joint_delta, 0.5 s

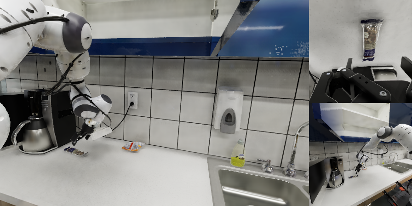R joints 7 41 12 -107 56 150 -119, 615 280 83, 7 57 -81, -99 13 0, 88. Camera -86 -348 483, 95 25 -17, 26 -96 5

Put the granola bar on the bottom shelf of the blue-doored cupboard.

R525614509595493526492500
